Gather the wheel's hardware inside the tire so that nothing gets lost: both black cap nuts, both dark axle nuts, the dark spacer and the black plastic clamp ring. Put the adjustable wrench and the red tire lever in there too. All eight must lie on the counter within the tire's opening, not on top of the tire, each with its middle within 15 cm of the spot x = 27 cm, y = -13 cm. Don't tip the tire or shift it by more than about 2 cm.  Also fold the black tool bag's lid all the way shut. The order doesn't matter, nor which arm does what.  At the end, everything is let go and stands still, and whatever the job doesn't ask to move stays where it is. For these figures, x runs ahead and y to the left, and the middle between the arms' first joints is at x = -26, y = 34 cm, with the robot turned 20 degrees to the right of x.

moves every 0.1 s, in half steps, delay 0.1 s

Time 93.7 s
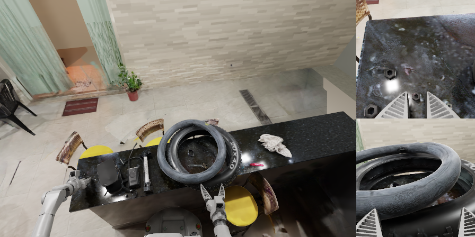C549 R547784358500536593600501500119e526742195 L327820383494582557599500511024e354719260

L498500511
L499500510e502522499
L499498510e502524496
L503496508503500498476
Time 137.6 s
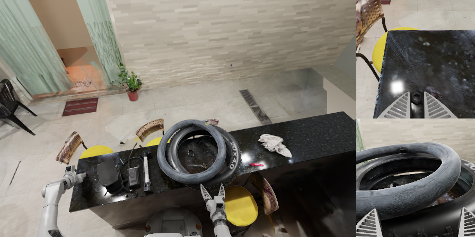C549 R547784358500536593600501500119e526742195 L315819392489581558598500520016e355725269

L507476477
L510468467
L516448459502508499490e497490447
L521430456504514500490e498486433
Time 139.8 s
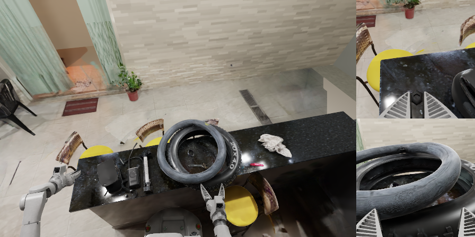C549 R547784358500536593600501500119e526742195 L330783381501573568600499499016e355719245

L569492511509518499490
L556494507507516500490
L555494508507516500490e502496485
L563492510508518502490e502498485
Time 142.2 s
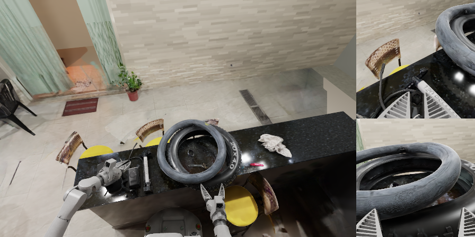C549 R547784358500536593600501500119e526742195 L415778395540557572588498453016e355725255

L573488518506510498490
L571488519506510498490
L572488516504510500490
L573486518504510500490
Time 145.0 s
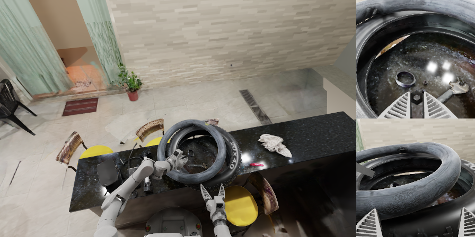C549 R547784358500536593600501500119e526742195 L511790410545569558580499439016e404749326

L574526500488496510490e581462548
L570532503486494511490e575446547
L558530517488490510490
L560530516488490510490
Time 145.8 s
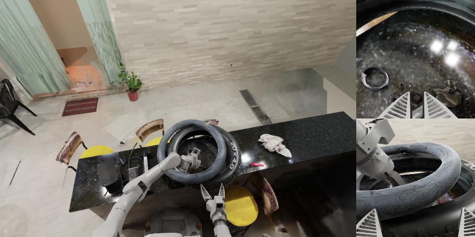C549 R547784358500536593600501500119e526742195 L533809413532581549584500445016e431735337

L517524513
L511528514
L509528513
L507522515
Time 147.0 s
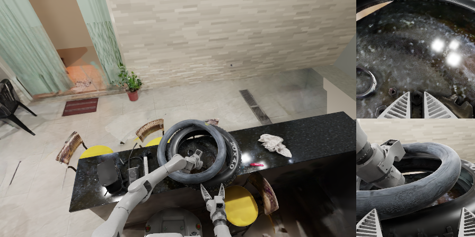C549 R547784358500536593600501500119e526742195 L537819417532581549584500445016e438733337

L502500503500500500510
L499498503501500502509
hold
hold
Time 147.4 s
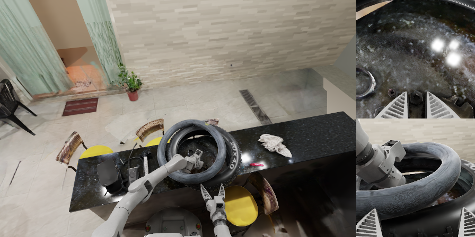C549 R547784358500536593600501500119e526742195 L537818417531581549584501446024e437733338

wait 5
L496482493
L490460485
L482434471
L472422463
L452418462506504494500
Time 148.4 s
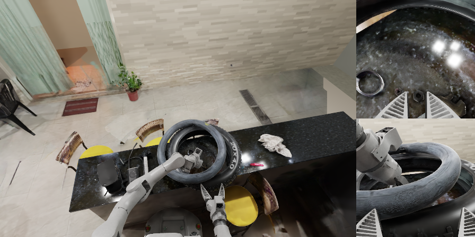C549 R547784358500536593600501500119e526742195 L533806414531581550584501446024e430733338

L435418461512508490500
L412436466516508488500
L389428497523504483500e332488471
L405448489519504485500e359504454
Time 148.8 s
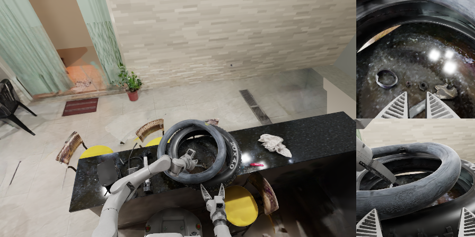C549 R547784358500536593600501500119e526742195 L520790407542572556580499440024e408734335

L417468484514504489500
L429470486512504490500
L431476485512504490500
L430476483512506490500
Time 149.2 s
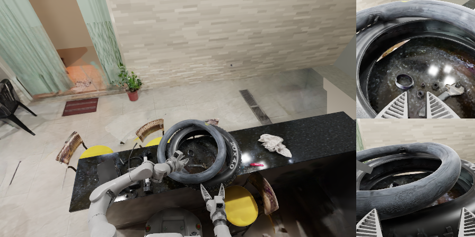C549 R547784358500536593600501500119e526742195 L505783404549562561578500438024e385734324

L431480480511506488500
L428482480512504490508
L426486476512504490508
L428488477512506490505
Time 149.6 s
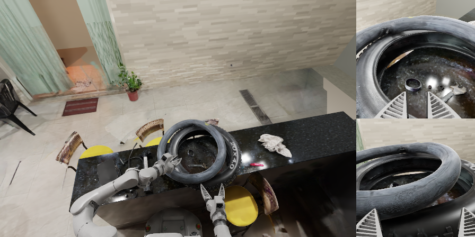C549 R547784358500536593600501500119e526742195 L491776401557550565575500434031e368729308

L426494476502502496500e445462421
L423498473493496504500e460456440
L432502467490496506500
L431500470490498506500
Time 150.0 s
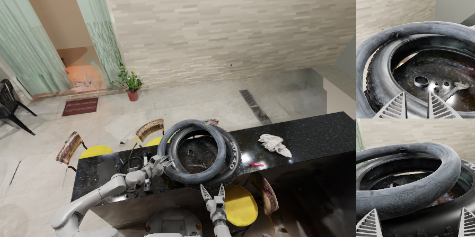C549 R547784358500536593600501500119e526742195 L477774397556552565576500435031e359720295

L428498472490498506500
L429496474493496507500e481444444
L431500473493496507500e487442442
L433524458485498507500
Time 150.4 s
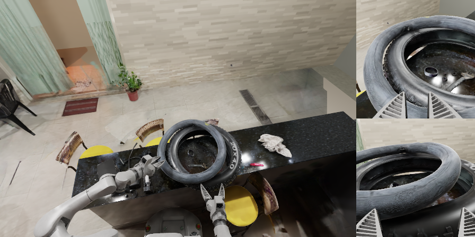C549 R547784358500536593600501500119e526742195 L464771393552556564577501436031e355710285

L431518463487498506500
L431520463487496506500
L429550444480496506500
L427560433477496505500e491592442
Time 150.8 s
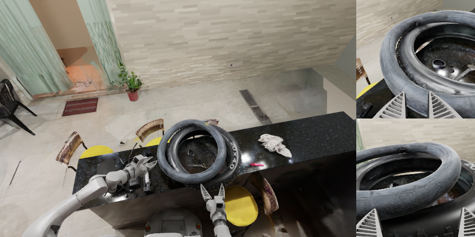C549 R547784358500536593600501500119e526742195 L450769389548561563578503438031e354709273

L424562432478496507500e493602445
L435542442483496504500
L445526454489496505500
L447530451489498505500
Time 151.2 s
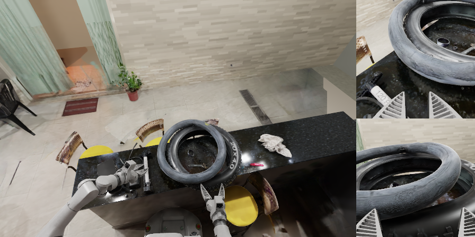C549 R547784358500536593600501500119e526742195 L436775380543569559580501440031e354720263

L448528448490500504500
L451530448489498502500e502504444
L454532446489498502500e501490442
L455540441489500505500
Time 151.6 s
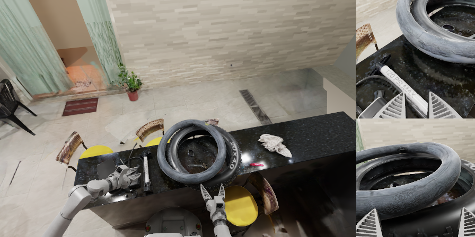C549 R547784358500536593600501500119e526742195 L425778373540572557581501441031e354724254

L457540440489500505500
L458536441490498504500
L460536440489498502500e506474439
L462538441489498502500e506460439
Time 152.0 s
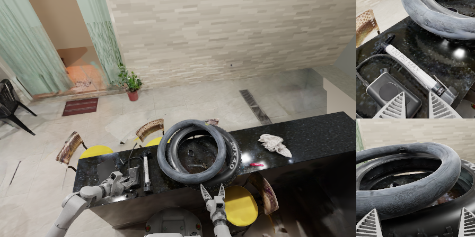C549 R547784358500536593600501500119e526742195 L414785362536577553582501443031e356722242

L463544438488500503500
L463540438490500504500
L463534443492500503500
L467542448492500503500e510460456
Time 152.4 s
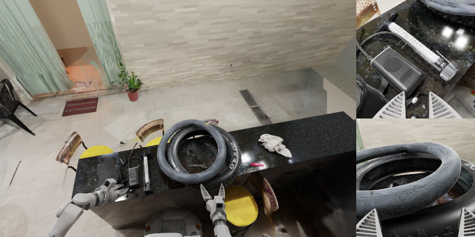C549 R547784358500536593600501500119e526742195 L406791352533580549582501443031e357717233

L468550454490498504500e506456468
L474554455489498505500
L480532472494498502500
L495528489
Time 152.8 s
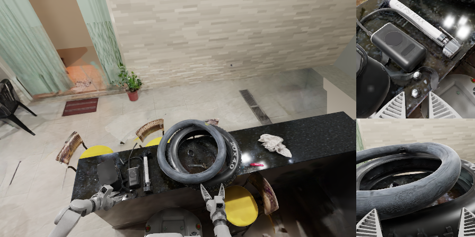C549 R547784358500536593600501500119e526742195 L400799345530584546583501445031e358713228

L503532498
L504530502e495490510
L500524504e495488510
L506522501
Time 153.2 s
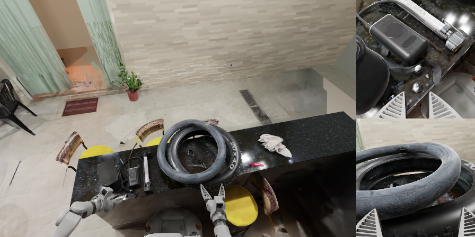C549 R547784358500536593600501500119e526742195 L400806345530584545583500445031e358712228

L506516501
L502512503
L502512503
L502510503
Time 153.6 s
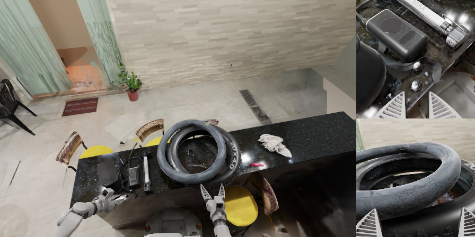C549 R547784358500536593600501500119e526742195 L400808345531584545583499445031e358712229

L502510503
L504508502
L504504502
hold
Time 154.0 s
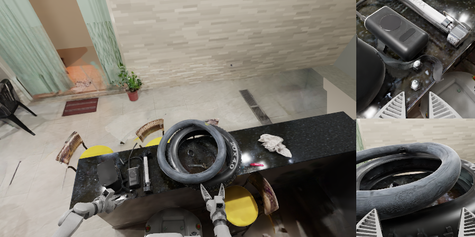C549 R547784358500536593600501500119e526742195 L400810345531584545583499445031e357712230

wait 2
L508510516
L515522531
L515512528
L511502517
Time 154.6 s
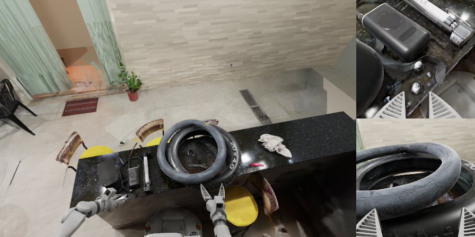C549 R547784358500536593600501500119e526742195 L401813349530584545583500445031e356713234

L509510511
L512518511
L513516513
L513512513
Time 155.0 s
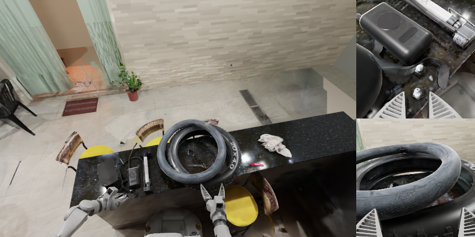C549 R547784358500536593600501500119e526742195 L403817351530584545583500445031e356714237

L511508510
L508506509
L509504506
L509504506
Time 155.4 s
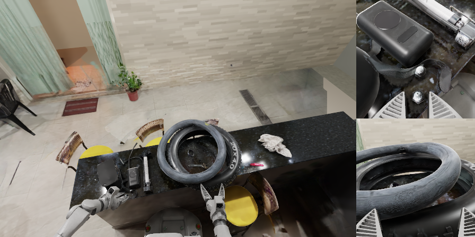C549 R547784358500536593600501500119e526742195 L403819352530584545583500445031e355715239

L508502505
L507500503
L506498501500500500469
L506498501500500500469
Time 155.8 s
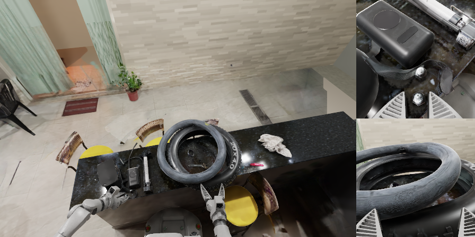C549 R547784358500536593600501500119e526742195 L403819353530584546583501445016e355715240

L506498498499502498485
L507500496499502498485
L504500500499500498485
L499492498
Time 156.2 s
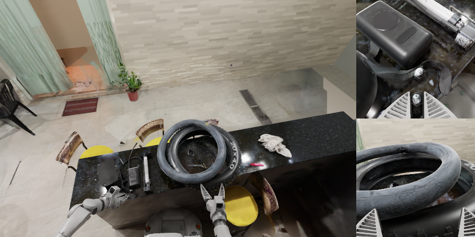C549 R547784358500536593600501500119e526742195 L404819353530584545583500444016e355714240

L496486493
L490472480
L486464474
L481446467
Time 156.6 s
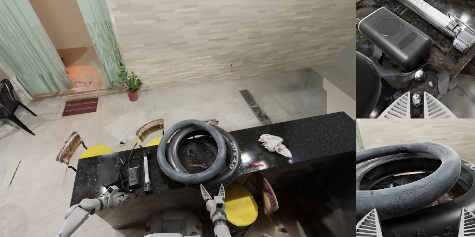C549 R547784358500536593600501500119e526742195 L402811350531583546583500444016e356713235

L480432465
L488460474
L501494483
L504502491
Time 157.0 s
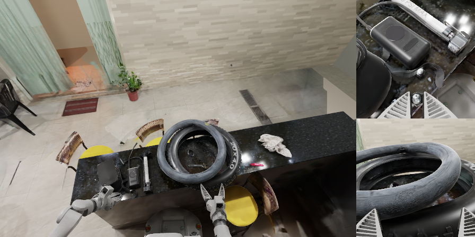C549 R547784358500536593600501500119e526742195 L400804347530584546583500444016e357711230

L503502493
L502502496
L502502496
hold
hold
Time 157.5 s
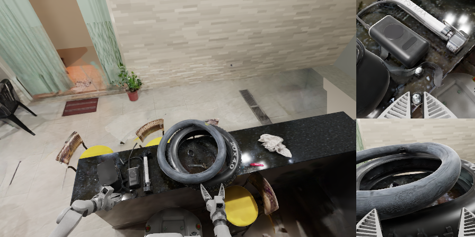C549 R547784358500536593600501500119e526742195 L400804347530584545583500444016e357711231

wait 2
L514488510
L526478522503502498490
L541460545510502496490
L553450554511502495490
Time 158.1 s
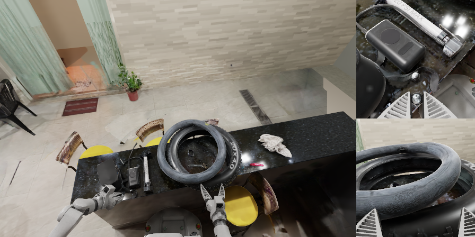C549 R547784358500536593600501500119e526742195 L407800351533582547583498444016e356712235

L562438565512504497490
L568432570514504496490e484484565
L568430573514504496490e486474568
L567434571513504494490
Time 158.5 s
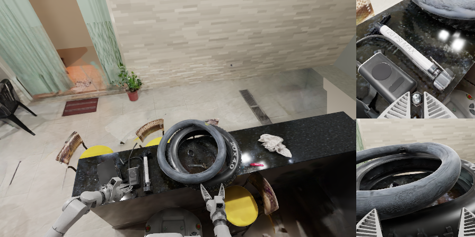C549 R547784358500536593600501500119e526742195 L421788362538577551581498442016e354710245

L561446566511504495490
L554454558511502498490
L547462548511502498490
L549466547510502496490
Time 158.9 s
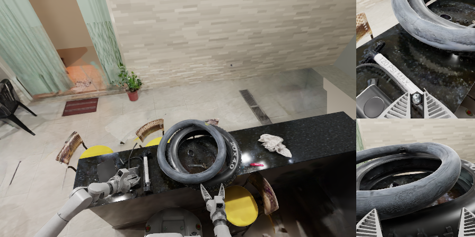C549 R547784358500536593600501500119e526742195 L431781371541573554580499440016e353705256

L554468548508502495490
L551468546510502496490
L554474544508506497490e510474553
L560478545507512496490
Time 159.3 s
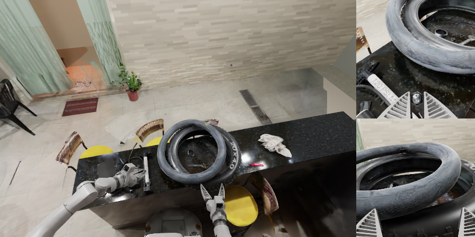C549 R547784358500536593600501500119e526742195 L443780377545571554578497438016e354702266

L553464554511512498490
L562444567514516496490e501510573
L576440575516522495490e498546594
L583440578516524495490e503584605
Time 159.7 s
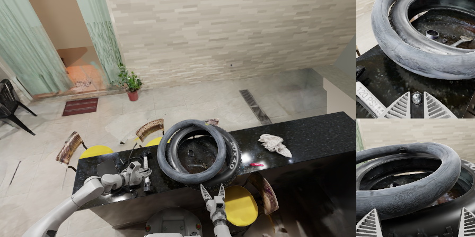C549 R547784358500536593600501500119e526742195 L448781381549570552575496434016e355705275

L598444583517528496490e512606623
L617446584516532495490e525604636
L621448575516532495490e533580631
L612454568514528496490e540550615
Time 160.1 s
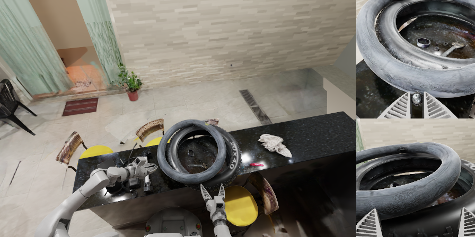C549 R547784358500536593600501500119e526742195 L463779390558567546564497424016e357718289

L587466558511522495490
L563484547510516496490
L564494540507516496490
L567498538507516496490
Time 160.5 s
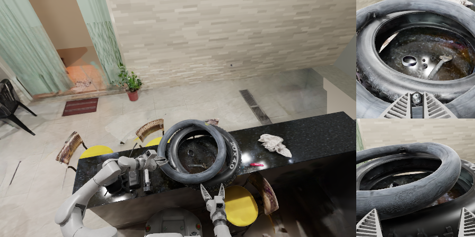C549 R547784358500536593600501500119e526742195 L479779399566564539552499414016e365725306

L564496540507516496490
L564500537502502499490
L565504539499490503490
L568512528496488505490
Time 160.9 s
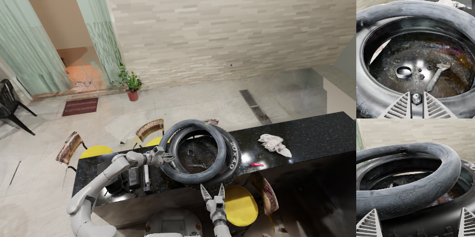C549 R547784358500536593600501500119e526742195 L491781406565564539552499415016e375729317

L568516525496488505490
L568518525496486505490
L566520522496488505490e567510550
L568522521496488505490e568500547
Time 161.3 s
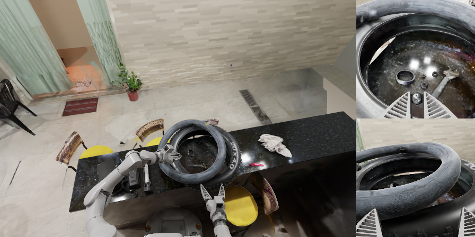C549 R547784358500536593600501500119e526742195 L501787409560568542559498419016e386734325

L564516533499486506490
L563514529498486504490
L565522520496488505490
L568528521494486506490e580488537
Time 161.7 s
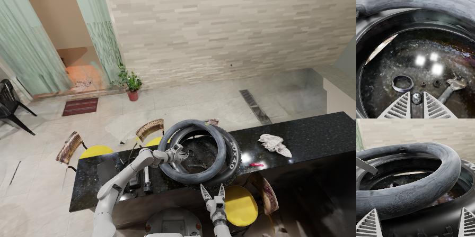C549 R547784358500536593600501500119e526742195 L514793415551573546568499426016e403735333

L567526519494488506490e576476534
L559518536499484506490
L558526535499484506490
L558532525496486505490e577478517
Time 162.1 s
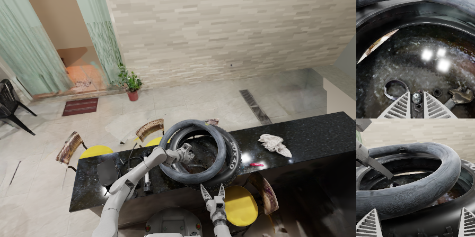C549 R547784358500536593600501500119e526742195 L524799418544576547574499433016e416733338

L547536529499490503490e561474513
L540536534
L531538535
L521520525
